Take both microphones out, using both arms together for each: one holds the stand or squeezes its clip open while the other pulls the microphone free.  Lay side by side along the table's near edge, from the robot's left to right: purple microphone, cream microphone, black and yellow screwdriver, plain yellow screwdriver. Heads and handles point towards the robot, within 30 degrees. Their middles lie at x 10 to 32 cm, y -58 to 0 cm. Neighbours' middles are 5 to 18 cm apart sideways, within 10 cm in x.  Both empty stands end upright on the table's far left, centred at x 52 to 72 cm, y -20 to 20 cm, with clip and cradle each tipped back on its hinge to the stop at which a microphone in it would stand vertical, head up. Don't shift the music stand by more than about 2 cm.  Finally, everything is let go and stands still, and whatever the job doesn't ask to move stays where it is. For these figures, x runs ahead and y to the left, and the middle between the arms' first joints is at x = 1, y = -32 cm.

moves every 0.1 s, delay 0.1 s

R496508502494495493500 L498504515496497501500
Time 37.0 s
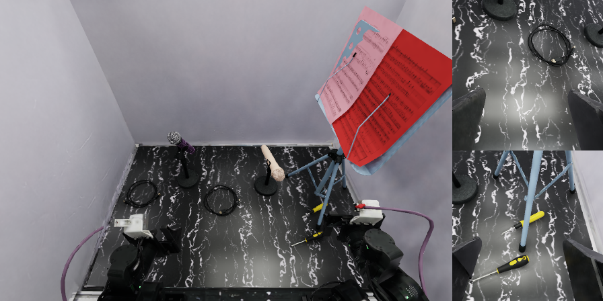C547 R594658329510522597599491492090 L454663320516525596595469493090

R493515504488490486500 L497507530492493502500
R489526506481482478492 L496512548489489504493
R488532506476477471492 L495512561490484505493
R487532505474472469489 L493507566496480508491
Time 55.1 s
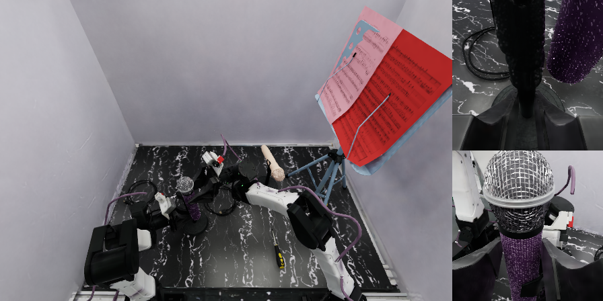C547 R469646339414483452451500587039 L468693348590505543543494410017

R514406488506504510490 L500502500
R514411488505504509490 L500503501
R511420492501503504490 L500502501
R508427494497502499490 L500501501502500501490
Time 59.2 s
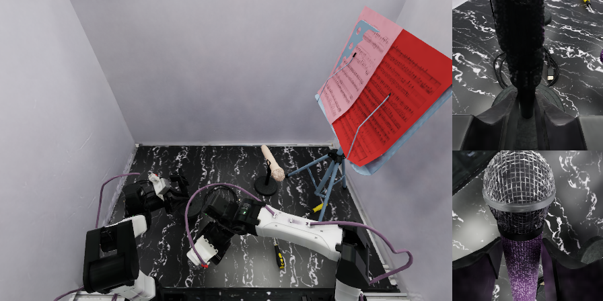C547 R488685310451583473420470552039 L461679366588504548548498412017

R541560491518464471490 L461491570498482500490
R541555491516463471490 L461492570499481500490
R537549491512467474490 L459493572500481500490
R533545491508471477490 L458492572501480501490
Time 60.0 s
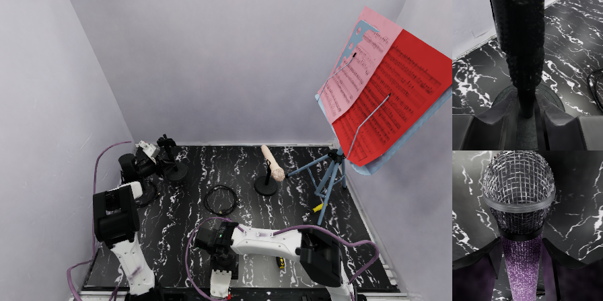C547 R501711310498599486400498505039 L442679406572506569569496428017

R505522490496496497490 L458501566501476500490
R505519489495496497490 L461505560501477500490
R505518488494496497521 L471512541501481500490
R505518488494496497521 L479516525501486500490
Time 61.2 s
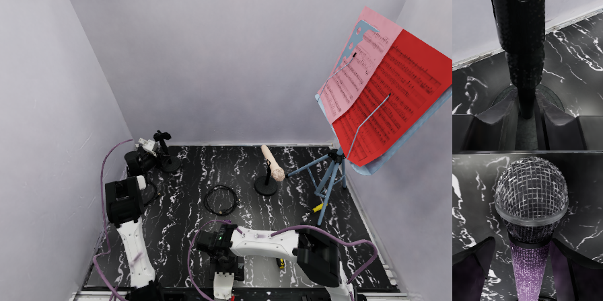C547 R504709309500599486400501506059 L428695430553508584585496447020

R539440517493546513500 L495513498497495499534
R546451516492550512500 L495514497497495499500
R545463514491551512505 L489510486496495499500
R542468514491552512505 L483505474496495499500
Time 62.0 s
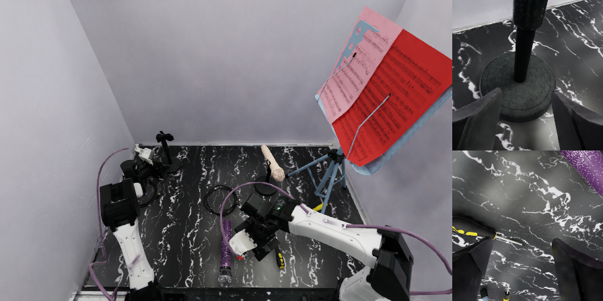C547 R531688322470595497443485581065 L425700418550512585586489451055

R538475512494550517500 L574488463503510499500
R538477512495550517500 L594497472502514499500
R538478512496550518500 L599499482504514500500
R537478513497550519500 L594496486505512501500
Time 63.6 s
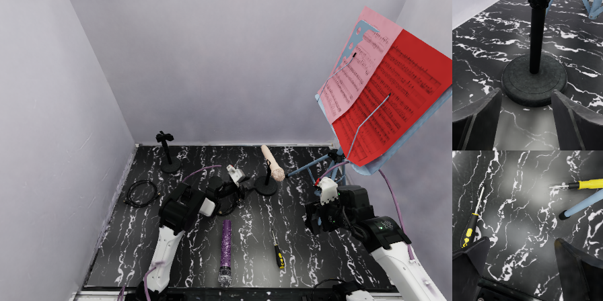C547 R579671332475574562592498539071 L535697387590494542543505410055

R500493506503503503500 L499498507501494498500
R500493506503503503500 L489498514500492498500
R500493505504502503500 L491499511500493498500
R500494504503501502500 L493500509499494499500
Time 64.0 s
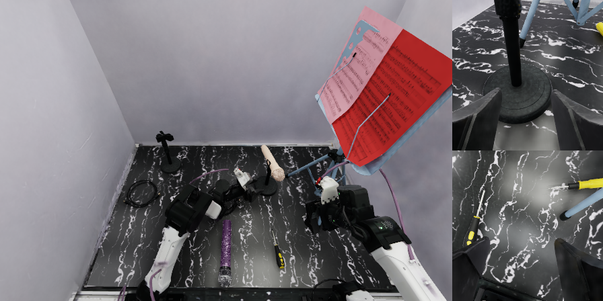C547 R579670332476573563593500536071 L539697385591492541542506409055

R499496502 L495501506499495499500
R499497500 L496503504499497500500
R499498500 L497503502
L498503500
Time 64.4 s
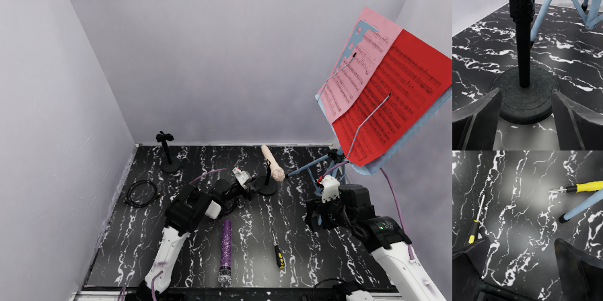C547 R579670333476572565594500535071 L538696387588491546546506412055

L500504499
L500503498
L501503498
L501502498
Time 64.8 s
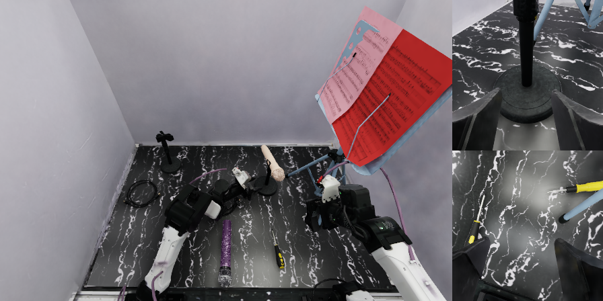C547 R579670333476572565594500535071 L538697388588491546547505412055

L500502498
L501502498
L501502498
L501502498
L500502498
L500502498
L500502498
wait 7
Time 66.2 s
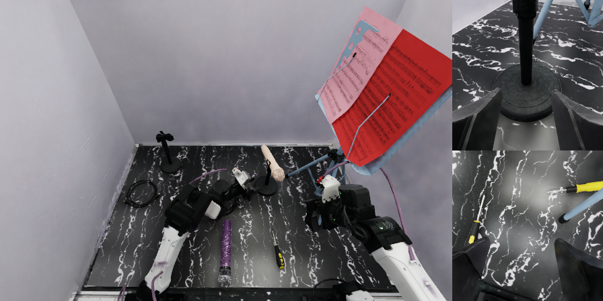C547 R579670333476572565594500535071 L538697387588491546547505412055

hold
L512500507500500500495
L524500513500500500495
L534499520500500500490
L540496523500500500493
L537495520499499500488
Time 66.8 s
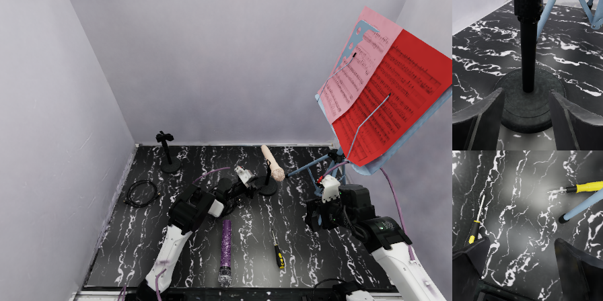C547 R579670333476572565594500535071 L543698391589491545546505411047

L531496518499498501492
L519499513498498501494
L511500509
L505499507
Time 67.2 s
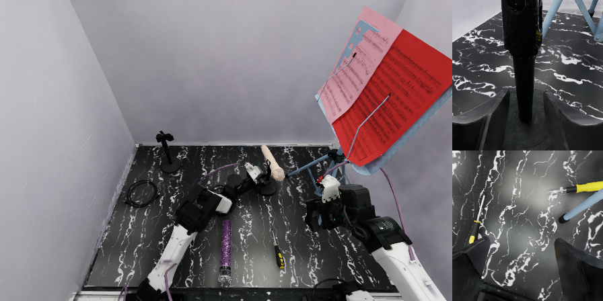C547 R579669333476572565594500535071 L551698394589491545546505411037

L504496506
L505494506500499500464
L504494505501499500464
L503496502501499500477
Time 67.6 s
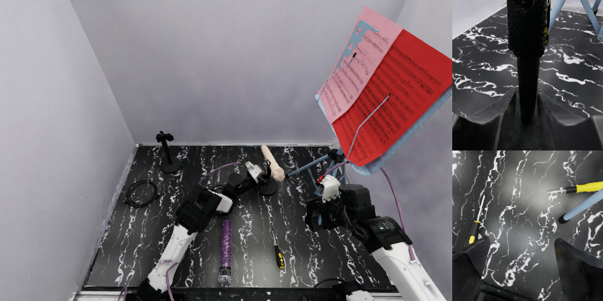C547 R579669333476572565594500535071 L552698396589492546546505411016

L502497501501499500485
L501497501500500499485
L501497500500500499485
L500497500
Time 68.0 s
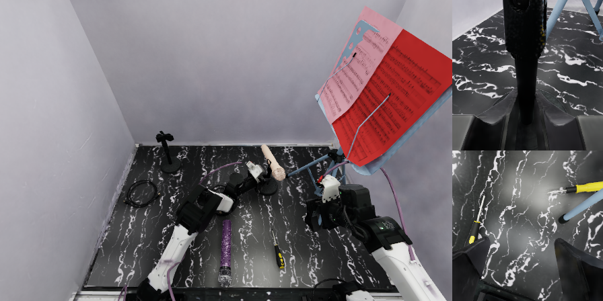C547 R579669333476572565594500535071 L552698396588492546547505412016

L500497500
L500497500
L500497500
L500474500
L500451500
L500452500
L500455499
L500456499505500497490
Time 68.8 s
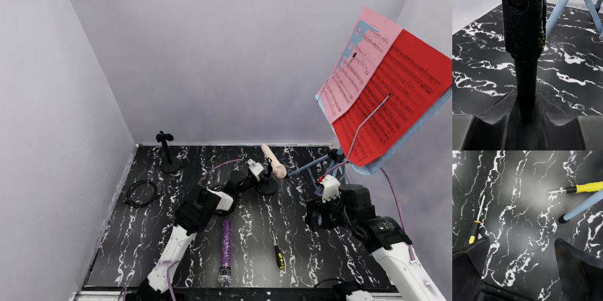C547 R579669333476572565594500535071 L552697396588497547547502412016

L501457499507501495490
L501457500507501495490
L501457500507501495490
L501457499507501495490
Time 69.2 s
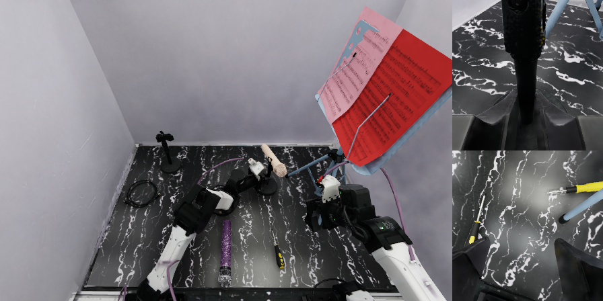C547 R579669333476572565594500535071 L552697396588500547547501412016

L501459500508501495490
L501461500509500494490
L500468501508500495490
L500480501506500496490
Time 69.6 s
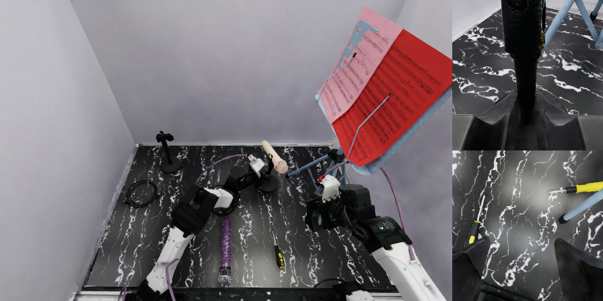C547 R579669333476572565594500535071 L552689396588496547547503412016

L500492500504500497490
L500499501
L500502500
L500505500
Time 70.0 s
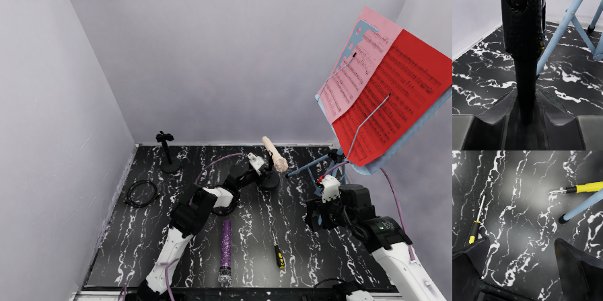C547 R579669333476572565594500535071 L552685396588492547547505412016

L500507500
L500508500
L500509500
L500509500
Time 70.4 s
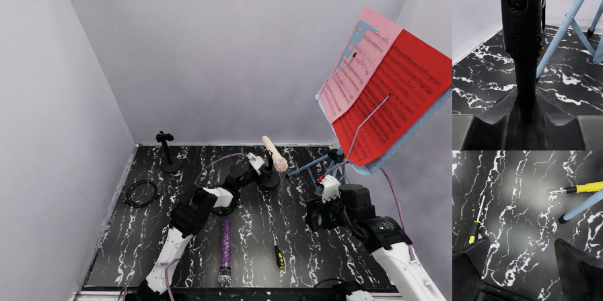C547 R579669333476572565594500535071 L552684396588491547547505412016

L500509500
L500508500
R492503511505493499500 L488506507499508501490
R483505523510485499500 L477504514499516501490
R473508537517476498500 L462504520499526501490
R465512546522469498500 L445503530499531501490
R458513552526465497500 L443512525498531502490
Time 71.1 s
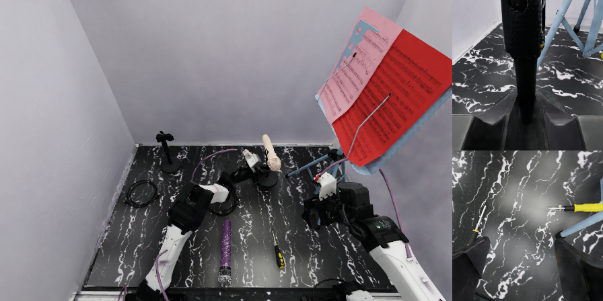C547 R575669339468566568589495546071 L547683399594489532533506406016

R454506556531462497500 L451524512496531503490
R451496557537460498500 L474538495493525505490
R450490556540459499500 L494546485492520505490
R450484553543460500500 L506548482492513504490
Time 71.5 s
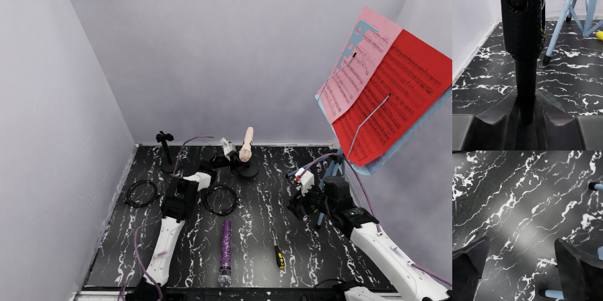C547 R564675355447553566568480571071 L528686409599488512513509401016

R451482550544461500500 L507544489493508503490
R454480545545462501500 L504530497495503502490
R457477541546463501500 L502518502496501501490
R460470539548464502500 L501508504496499501490
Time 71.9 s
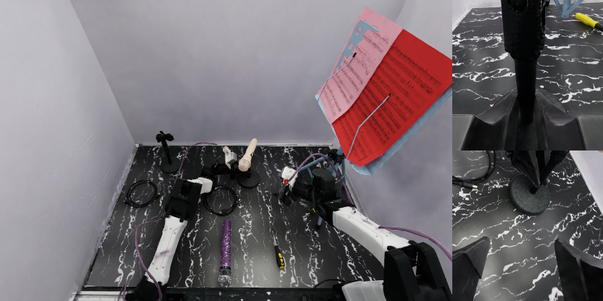C547 R551676371424533556540455580071 L530697404599490502503506400016

R464462539551465504500 L501505505496499501490
R470461535552467504500 L500509505494499502490
R474466529551467504500 L500509505494499502490
R479472521549468502500 L500510504494499502490
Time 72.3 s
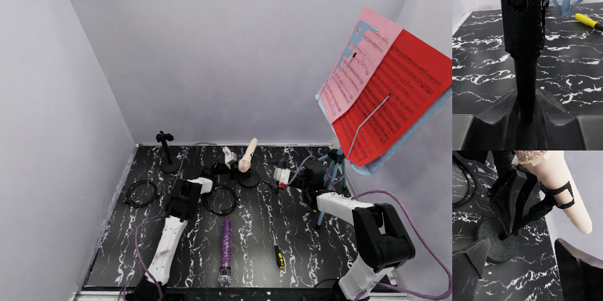C547 R540672386408511538517426565071 L530696404599489501502509400016

R483477516548469502500 L500512503493499502490
R491483505535478501500 L500514502493499502490
R497490496522487500500 L500511502494499502490
R501494491511494500500 L500505502497499501490
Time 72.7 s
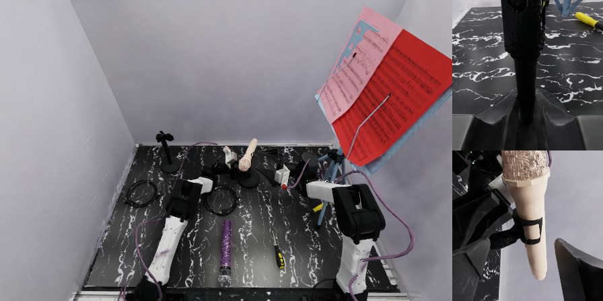C547 R534666394401498513506406533071 L530697405600490502502506400016

R502495494505497500500 L499504501497499501490
R503498498 L499504501
R504500499 L499504500
R504501501 L499504500
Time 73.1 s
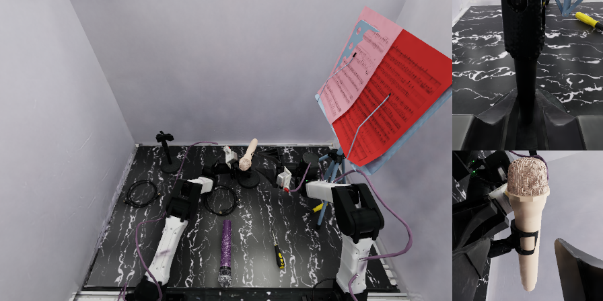C547 R534664392400498507504404526071 L530697405600491502502505400016

R503501501 L499504500
R502502500 L499504500
L499504500
L499504500
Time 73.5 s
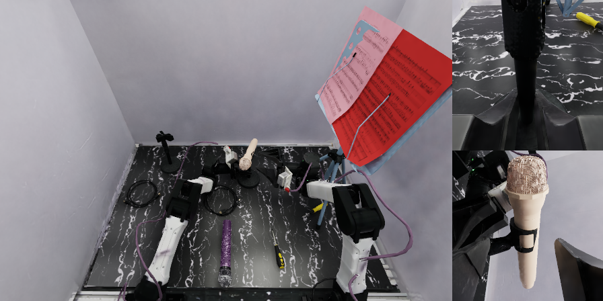C547 R534664392400498508504403525071 L531698405600491502503505400016

L499504499
L500504499
L500504499
L500504499
L499504499
L499503499
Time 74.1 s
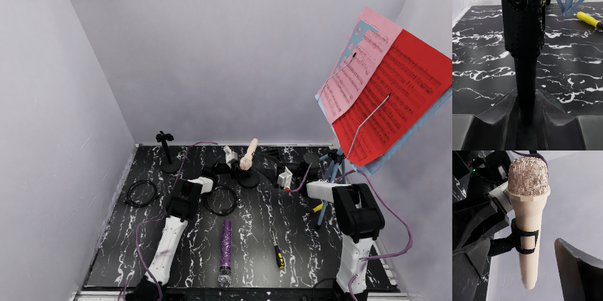C547 R535665392400498508504404526071 L531698405600491502503505400016

L500503498
L500503498
L500503498
R487496504500502500500 L500508498497500501490
R474494507500504500500 L500513496496501501490
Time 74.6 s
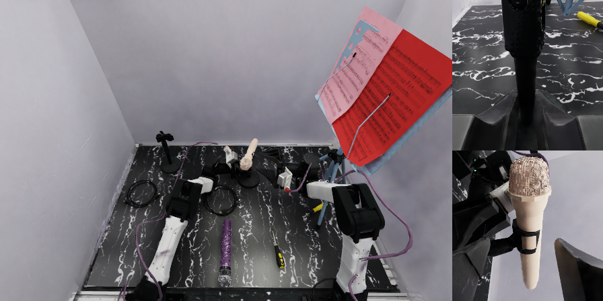C547 R535665392400498508504404527071 L531698405600491503503505400016

R462492509501505500495 L500512496496501501490
R454488509502504500495 L500512497496501501490
R458486510504503500491 L500512497496501501490
R466489512504503500494 L500512497496501501490
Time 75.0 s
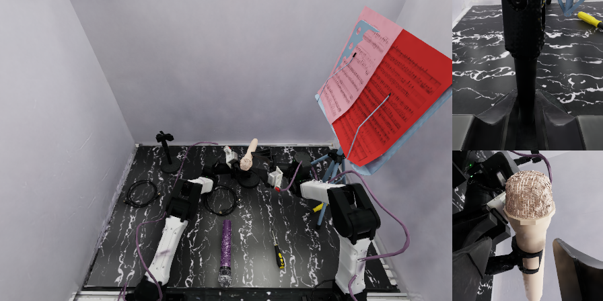C547 R525665393401498511505404529066 L531698405600491503503505400016

R479495511503503500500 L500512497496501501490
R487501509 L500512497496501501490
R491505507501501499460 L500511497496501501490
R492505506501500499460 L499511497496501501490
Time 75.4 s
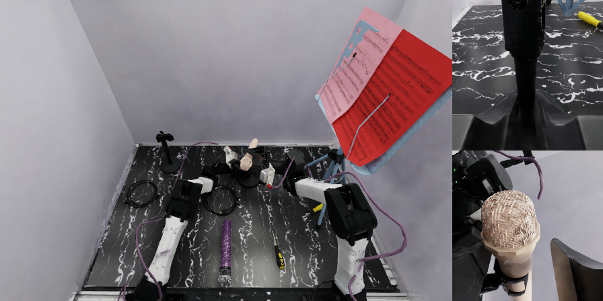C547 R520661394401497514506404527056 L531698405600491503503505400016

R491505505501500499460 L499511497496501501490
R491501504502500500460 L500511496497502501490
R494496508493500503460 L500511496497502501490
R497491512483500507460 L500511496498502501490
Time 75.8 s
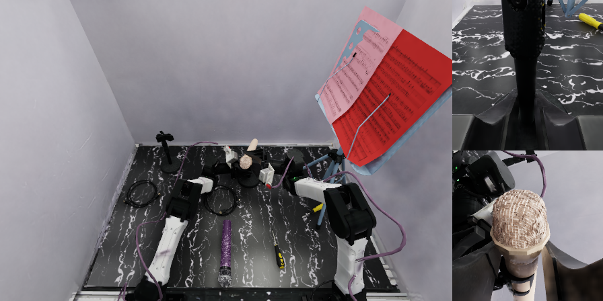C547 R520662395401498514506404528040 L530697406599490504505503400017

R502487517471500511490 L500511496
R506485520462500514490 L501512495
R510485523456501516490 L502513495500503502490
R512486524453501517490 L502513495501503502490
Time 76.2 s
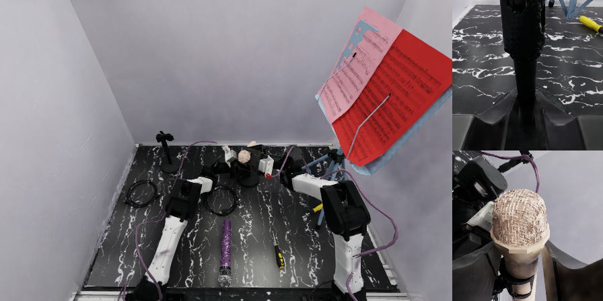C547 R519659400401492514514415551040 L530697406599490505506501400016

R514490526451501518490 L502513494501503502490
R515492528450501519490 L502513495501503502490
R515496528450502518490 L502511495502503502490
R516499528451502518490 L502510495502503502490
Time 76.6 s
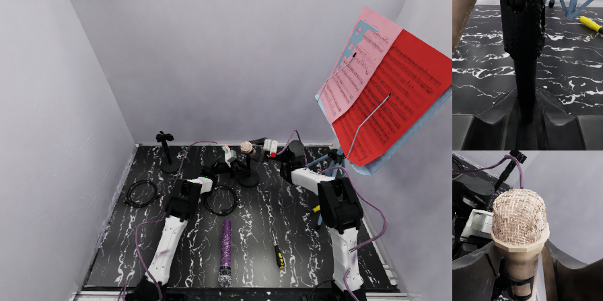C547 R521657407403484518524444580040 L530697406599490505506501400016

R516502526454503516490 L502510495502503502490
R515504523457502515490 L502510495502503502490
R512495513475503511490 L502510495502503502490
R508485503492503506490 L502510495502503502490
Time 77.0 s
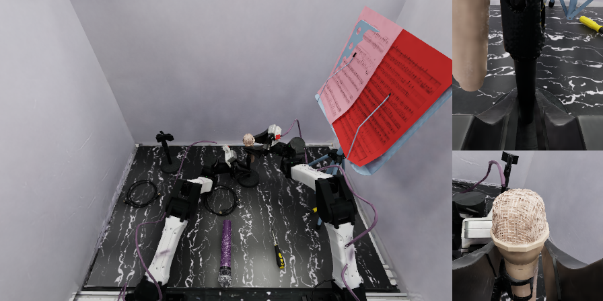C547 R523657413405480525530476592040 L530697406599490505505501400016

R507469497502503505490 L502510496501502502490
R507454495507504505490 L502509496
R506440492507504505490 L502509496
R506426489507504506490 L502509496
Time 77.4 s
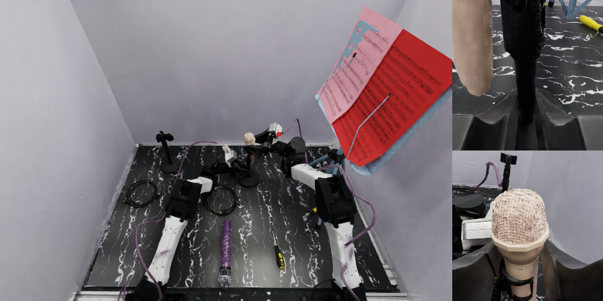C547 R523657413405480526530477593040 L530697406599490505505502400016

R506417491500503506490 L502509496
R506408493494502506490 L502509496
R510409502489502510490 L502509496
R513409509487502513490 L502509495501503501490
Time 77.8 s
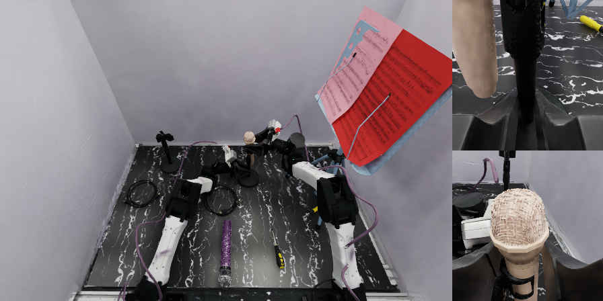C547 R523658415405489529530492595040 L530697407599490506506501400016

R516410515488503517490 L503510494501503501490
R518413521489504520490 L503512494502503502490
R519412513497505518490 L505513492503504502490
R519410505505505516490 L506513489504506502490
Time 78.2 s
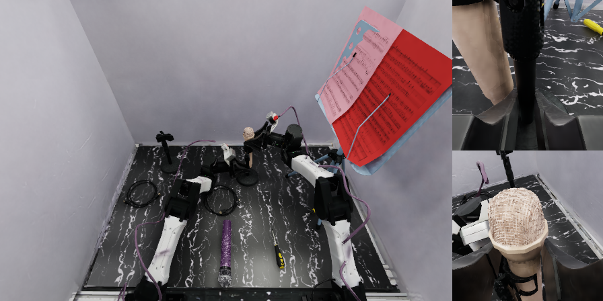C547 R523659421405492531529518594040 L529696408599490509509498400017

R515405489516506512490 L507512488506506502490
R511401479524506509490 L507512488506507502490
R509394472529505507490 L507513488506507502490
R507387467533505506490 L507512488506506502490
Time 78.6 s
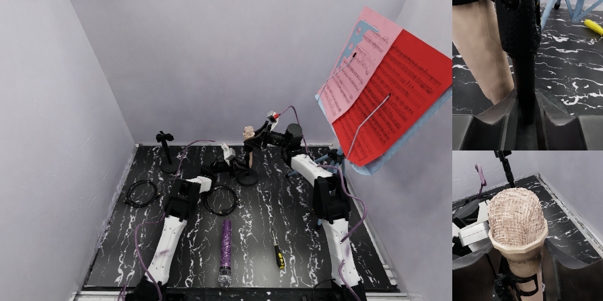C547 R523659420405492531529518594040 L529696408599490509509498400017

R506373470531504506490 L506511490505505502490
R507360472529504507490 L505511490503505502490
R507347473528504509490 L505505492504505501490
R508334473528504510490 L505500493506504500490
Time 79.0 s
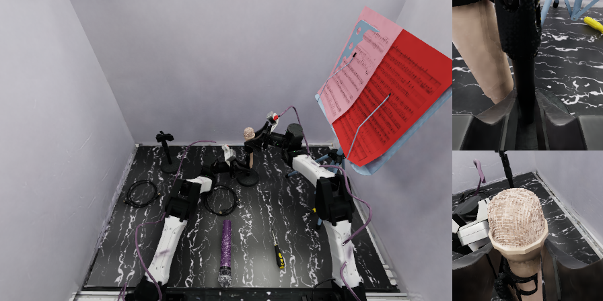C547 R524659419405495532531514594040 L529696408599490508508501400017

R509334472529503512490 L505500493506504500490
R510340471529503513490 L504506492504504501490
R511353470529503514490 L504518491501504502490
R511360470529504514490 L504525490499505503490
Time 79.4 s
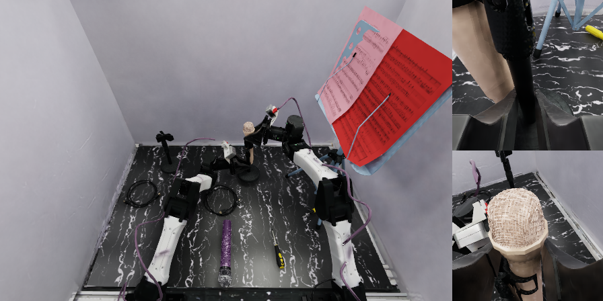C547 R523652420405498531530514594040 L529690409599487507508507401018

R511361470529504514490 L504526490498505503490
R511361470529504514490 L504526490498505503490
R511362470529504514490 L504526490498505503490
R510365470528503514490 L504528490498505504490
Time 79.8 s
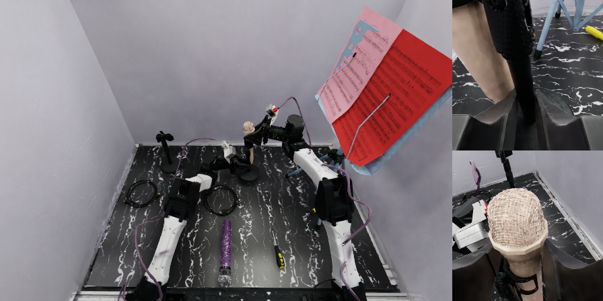C547 R523651420405497531530513594040 L529688409599486507509509401018

R509370469528503514490 L504531489497505504490
R508376469527503513490 L504536488495505505490
R508386469526502511490 L504544487493505506490
R507398471525502510490 L504554487490505507490
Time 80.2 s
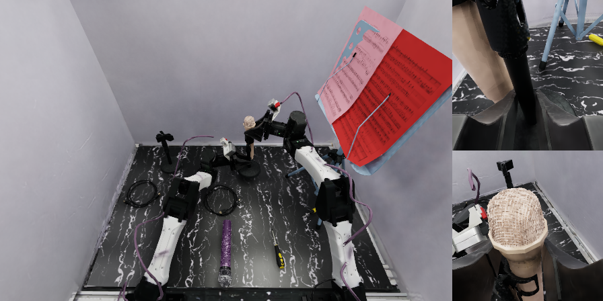C547 R523643419406493532531512594040 L529681409598483507510516402020

R507409472524501509490 L504564487488506507490
R506421474522501507490 L504573487485506508490
R506429476521500506490 L504579487483507509490
R505435477520501505490 L504582486481507510490
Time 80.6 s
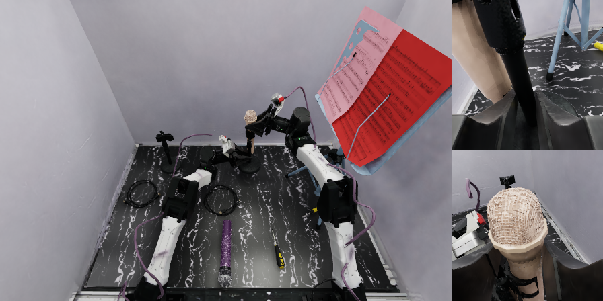C547 R523635418406489533532510594041 L529675410598479507512523403020

R505436477520501505490 L504584486480507511490
R505438478520501504490 L504584486480507511490
R505438478520501504490 L504586486480507511490
R505438478520501504490 L504586486480508511490
R505438478519501504490 L504586486480508511490
R505439477519501504490 L504586485480508511490
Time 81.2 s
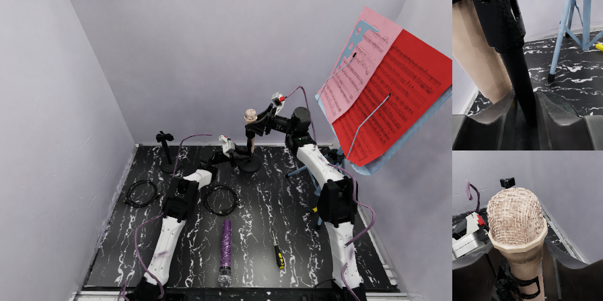C547 R523634418406488533532509594041 L529674410597479507512523404020

R505439477519500504490 L504585485480508511490
R505439477519500504490 L504585485480508511490
R505440477520500503490 L504584485480508511490
R505441477520500503490 L504584485479508511490
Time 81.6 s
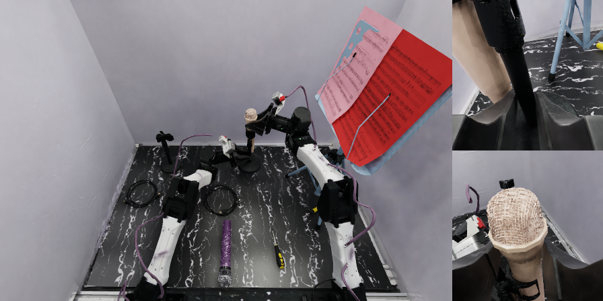C547 R523633418407487534533510594041 L530675410597479507512524404020

R505442477519500503490 L503585485479508511490
R504444478519500503490 L503585485479508511490
R504445478519500503490 L503585485479508511490
R504447479519500503490 L503585485478508511490
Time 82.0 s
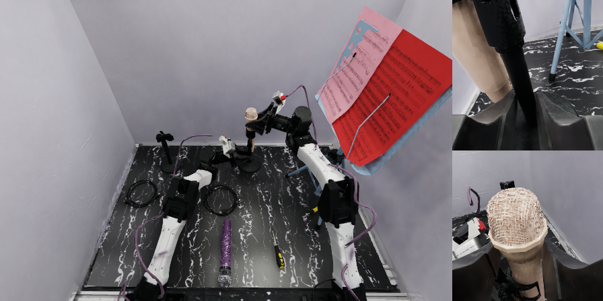C547 R523632418407487534533509594041 L530675410597479507512525404020

R505448480518500503490 L503585485478508511490
R504450480518500503490 L503585485478508511490
R504452481517499503490 L502585486478508511490
R503455482516499503490 L502585486478508511490
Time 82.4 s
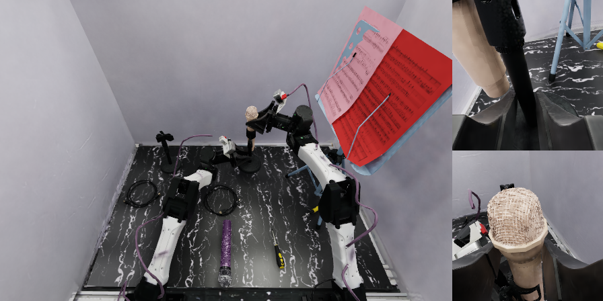C547 R525617415409478535536501593041 L530685409598484507510516402018

R498503494507496497490 L502549488487506507483
R486604540481494487490 L504484497501502500485
R473678595457495481490 L505481496500503500485
R469700617446495479490 L505481496500502499485
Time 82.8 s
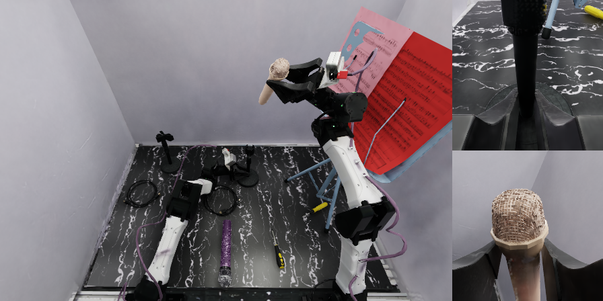C547 R531569388415451518541459581040 L529701407599491505506506400016

R472681599450495481490 L504481497
R480639567461495485490 L504481499
R500500500500500500490 L500500500500500500490
R500500500500500500490 L500500500500500500490
